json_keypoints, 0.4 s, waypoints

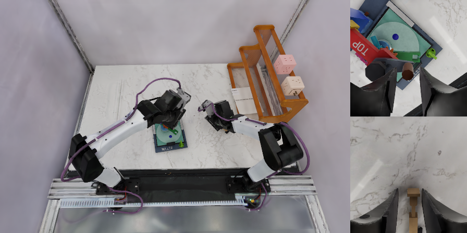R 328 -192 22, 56 19 -81, 66 -70 29, 31. L 250 40 181, 44 -36 -82, -64 -76 0, 30. Camera -167 28 953, 50 0 -87, -1 -100 -1
{"right": {"points": [261.1, -214.8, 119.1, 311.3, -174.2, 14.8, 344.4, -209.5, 29.3]}, "left": {"points": [197.8, 83.9, 280.1, 234.1, 21.1, 181.3, 266.3, 59.3, 181.5]}}

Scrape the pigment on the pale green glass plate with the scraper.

{"right": {"points": [268.9, -209.3, 127.5, 314.1, -172.2, 19.6, 348.2, -208.0, 33.8]}, "left": {"points": [186.5, 96.2, 295.1, 222.2, 27.3, 199.4, 258.4, 70.1, 198.5]}}
